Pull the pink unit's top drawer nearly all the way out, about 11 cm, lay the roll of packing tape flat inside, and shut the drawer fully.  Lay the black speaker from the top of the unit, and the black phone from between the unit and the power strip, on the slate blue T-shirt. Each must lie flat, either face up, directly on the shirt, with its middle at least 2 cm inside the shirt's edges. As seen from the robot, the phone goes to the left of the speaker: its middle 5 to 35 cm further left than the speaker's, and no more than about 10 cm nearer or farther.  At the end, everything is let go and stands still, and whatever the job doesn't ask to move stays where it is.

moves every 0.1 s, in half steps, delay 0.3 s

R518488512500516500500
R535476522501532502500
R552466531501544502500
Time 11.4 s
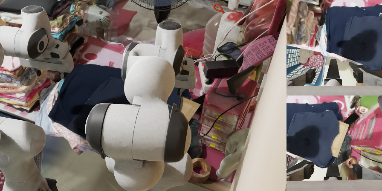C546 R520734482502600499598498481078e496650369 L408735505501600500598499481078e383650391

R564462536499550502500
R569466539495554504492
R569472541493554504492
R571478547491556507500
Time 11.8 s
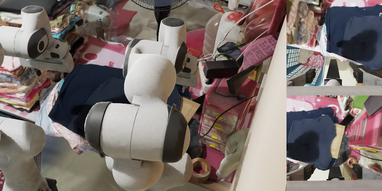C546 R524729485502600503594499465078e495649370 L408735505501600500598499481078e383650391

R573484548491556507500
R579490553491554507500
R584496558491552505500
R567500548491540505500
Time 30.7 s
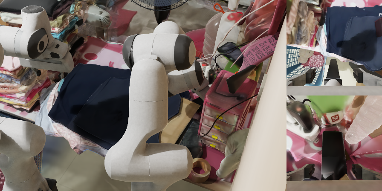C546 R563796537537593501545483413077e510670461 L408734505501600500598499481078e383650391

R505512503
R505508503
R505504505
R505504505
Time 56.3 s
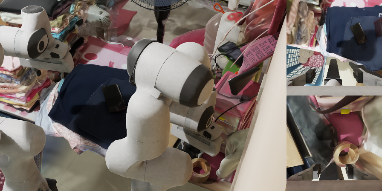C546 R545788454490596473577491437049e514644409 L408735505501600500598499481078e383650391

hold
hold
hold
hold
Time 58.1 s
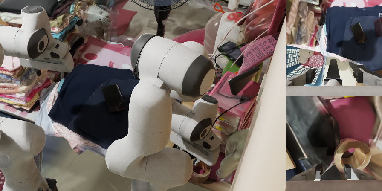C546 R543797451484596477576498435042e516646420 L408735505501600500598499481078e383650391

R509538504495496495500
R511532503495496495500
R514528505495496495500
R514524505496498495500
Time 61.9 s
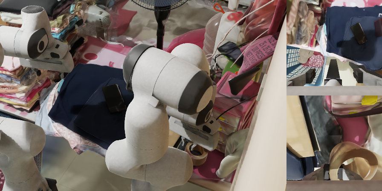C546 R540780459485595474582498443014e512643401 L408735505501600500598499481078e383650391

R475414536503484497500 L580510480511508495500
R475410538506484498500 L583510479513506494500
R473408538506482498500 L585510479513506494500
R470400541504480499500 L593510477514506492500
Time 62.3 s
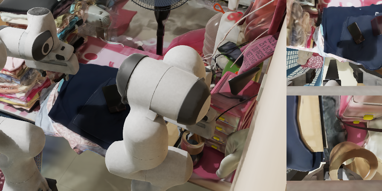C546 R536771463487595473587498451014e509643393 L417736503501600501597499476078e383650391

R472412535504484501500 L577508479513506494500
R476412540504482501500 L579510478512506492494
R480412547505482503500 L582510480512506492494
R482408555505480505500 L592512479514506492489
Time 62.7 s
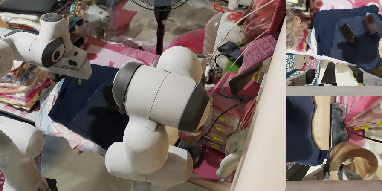C546 R533761469490596472591497458014e508644389 L429737500503600506596499471078e382650392

R484420548505482505500 L578512481511504493489
R490424555504488505500 L582514482511506493489
R496428561504494505500 L589518484509506493490
R503428570 L599520483511508493489
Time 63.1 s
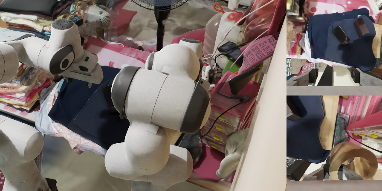C546 R532750477493596473594497466014e508644388 L441738496506599513594499466054e381650392

R503442563 L585520485507506494495
R511450572 L589520486507506494505
R515456579495498504500 L594516487507506494500
R522456587495500504500 L606514485506508492500
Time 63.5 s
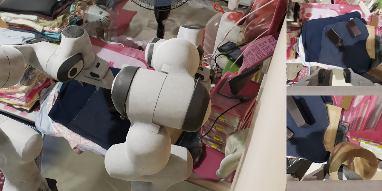C546 R533743483493597475594498467014e508644390 L451739493507598518592500462043e382650393

R517462578495500505500 L594512489504506493500
R520462580497498505500 L598512488504506493500
R522458581 L603512488504506493500
R524452587 L612514486506508492500
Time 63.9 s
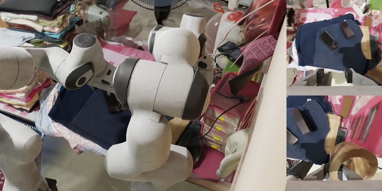C546 R536738493493597475594498466014e509643398 L462741490510597523591501458043e385648397

R520456573 L596512488505508495500
R523454577497500505500 L597512490505506495500
R526454578 L599512491506504492500
R528450586 L606512492508504492500
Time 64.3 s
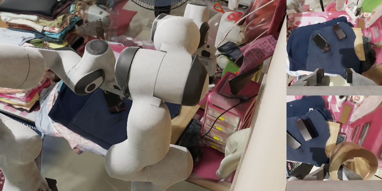C546 R540734503493597475594498466014e509643408 L474743487513596526589500454043e389646401

R524456574 L590512496504502493500
R514466552 L594512495504502491500
R507474531 L598512494504502491500
R500478515 L608512491503502489500
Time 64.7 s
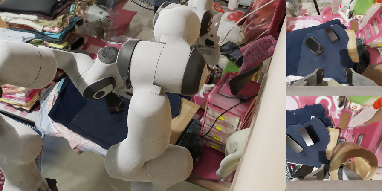C546 R544730513493596474594497466014e510645416 L486744483516594529587500451043e394645406

R498476507 L593510491501500489500
R497476505502500506500 L597510490499502488500
R497474505502500506500 L601510491501502487500
R499478504 L611510488501502487500
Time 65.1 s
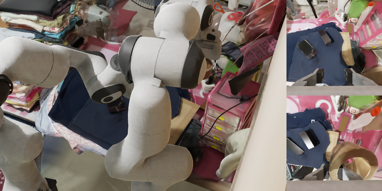C546 R545730516494596473594497466014e510646421 L498745480519593532587499450043e400645411

R499484502 L596510488499500488500
R498492501 L600508487496502486500
L605508488496502485500
R498502499 L612508484496502485500
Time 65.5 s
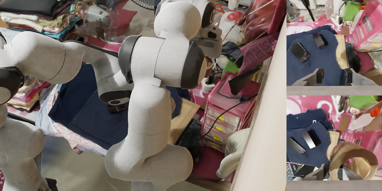C546 R545727517491596474594499466014e510646421 L509747478522590536586499450043e406645420

R498502499 L596508486492500488500
R498502499 L600508485491500490500
L603512484493502489500
L611512480497502490500
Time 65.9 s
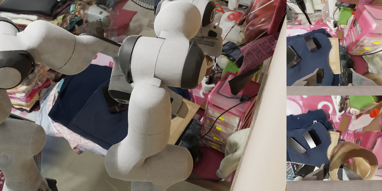C546 R545726517491596474594499466014e510646421 L522748475529588539585495448043e411647435

L595514482498500492500
L595518484498500494500
L601520489498500494500
L601520491498500494500
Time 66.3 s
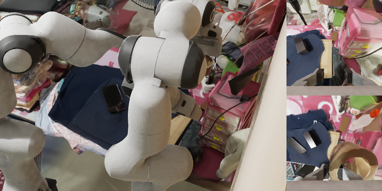C546 R545726517491596474594499466014e510646421 L533748471532586538584492447043e416650446

L606526492
L604528492
L598530496
L575524500
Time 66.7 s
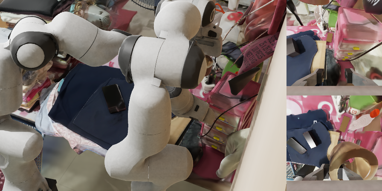C546 R545726517491596473594499466014e510646421 L546750468534586539583491446043e424656454

L565522503
L557518505
L555514504
L552512502
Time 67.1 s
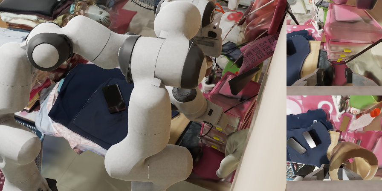C546 R545726517491596473594499466014e510646421 L555753467534586537583490446043e431662458

L548510501
L544512502
L540512503
L538512504
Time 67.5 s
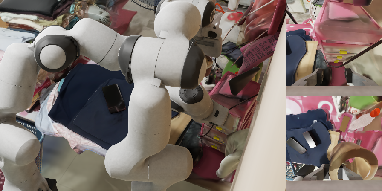C546 R545726517491596473594499466014e510646421 L560754466534586537584490446043e435665459

L538512504
L533510506
L529508507
L522506506
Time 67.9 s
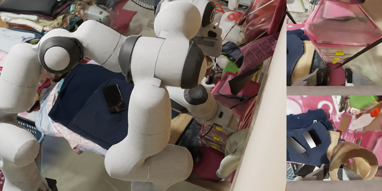C546 R545726517491596473594499466014e510646421 L562754466534586537584490446043e437667459

L521506507
L519506507
L519506507
L518506505
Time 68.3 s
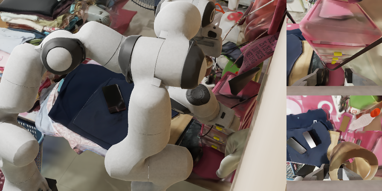C546 R545726517491596473594499466014e510646421 L563755466534586537584489446043e438668459

L513506503
L508502500
hold
hold
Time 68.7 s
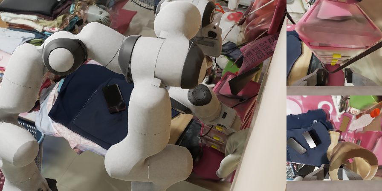C546 R545726517491596473594499466014e510646421 L566756467535586538584490446043e439669460

L496496501
L496496499
L496496499
L496496499
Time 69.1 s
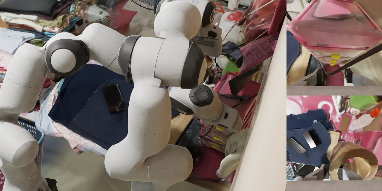C546 R545726517491596474594499466014e510646421 L566756467535586537584489447043e440670460

L496496499
L496496499
L496496499
L496496499
L496496499
L496496499
L496498499
L496498499
L496500499
L494500500
L494502500
L494502500
L496502499
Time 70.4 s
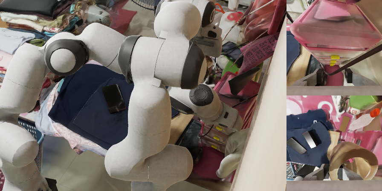C546 R545726517491596474594499466014e510646421 L566755467535586538584489447043e440670460

hold
hold
hold
hold
L507508509500502500500
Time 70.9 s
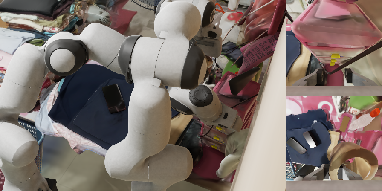C546 R545726517491596474594499466014e510646421 L566756466535586538584489447043e440670460

L514516515500506500500
L522520519500508500500
L528524517499512498500
L533524514498514499500
L535524507496512499500
L537524506496510499500
L540522510495510497500
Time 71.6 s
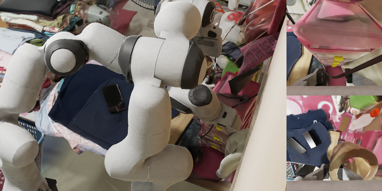C546 R545726517491596474594499466014e510646421 L565757469535585539584491446043e440670460

L540520510495510497500
L542522511495510497500
L542524511495508497500
L540522510497508497500
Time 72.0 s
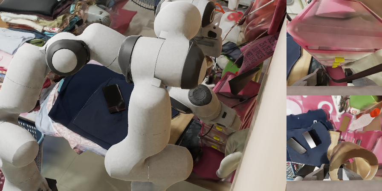C546 R545726517491596474594499466014e510646421 L566758470535585539583491445043e440671461

L539520506497508497500
L535518501497508497500
L535514499497508497500
L535514499498508499500
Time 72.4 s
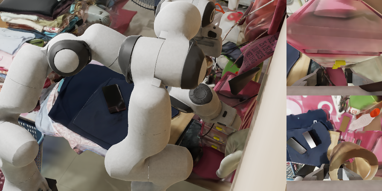C546 R545726517491596474594499466014e510646421 L567759472535585538583491445043e441672462

L535514499498508499500
L531514500496508499500
L523514502496504499500
L514508505
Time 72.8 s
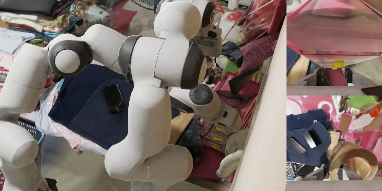C546 R545726517491596474594499466014e510646421 L568759472536585538582491444043e442674462

L505502505
L501494502
L498490501
L496490501
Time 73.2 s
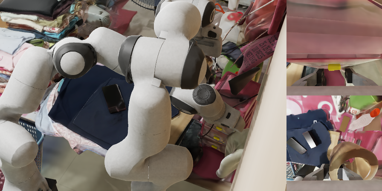C546 R545726517491596474594499466014e510646421 L571762472537586535581489442043e444677463

L496490501
L496490501
L496490501
L496490501
L496490501
L496492501
L496494499
L496498499
L494502500
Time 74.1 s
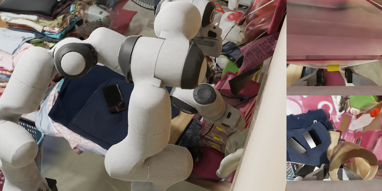C546 R545726517491596474594499466014e510646421 L572761472537586535581489442043e444677463

L493504498
L493504498
L493504498
L493504498
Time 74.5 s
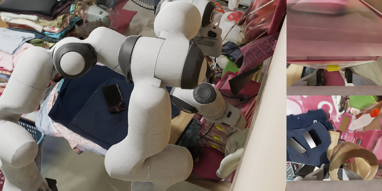C546 R545726517491596474594499466014e510646421 L572760472537586536581489442043e444676463

L493504498500500500495
L493504498500500500495
L494504500500500500491
L496504499500500500491
L496502501500500500491
L498502501500500500491
L498502501500500500495
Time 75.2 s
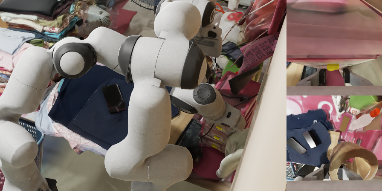C546 R545726517491596474594499466014e510646421 L571761472537586536581489442024e444676463

L498502501500500500491
L498502501500500500495
L498502501500500500495
L493502489500500500495
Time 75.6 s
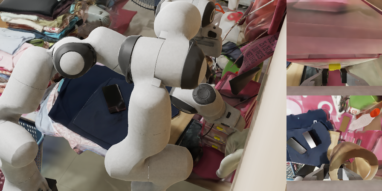C546 R545726517491596474594499466014e510646421 L571761472537586536581490442024e444676463

L486502479498500501506
L475502461
L465502447494500502500
L460502436493500504500
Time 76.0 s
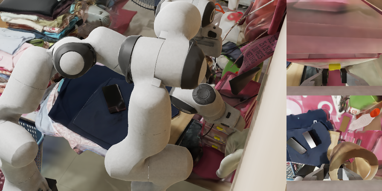C546 R545726517491596474594499466014e510646421 L571761471537586536581490442024e443675462

L456502431491498505500
L456502429489498505500
L459502433487498506500
L469502446488498503500
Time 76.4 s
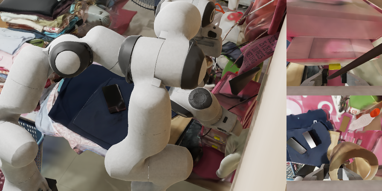C546 R545726517491596474594499466014e510646421 L565761463536587535580490441024e441671460

L475502453488498503500
L481502460490496501500
L482502464490496501500
L485500467490496501500
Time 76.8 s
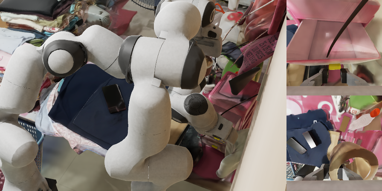C546 R545726517491596474594499466014e510646421 L560761456534588533580491441024e439668457

L488500472490498501500
L491500474492498500500
L491500475492498500500
L491500474492498500500
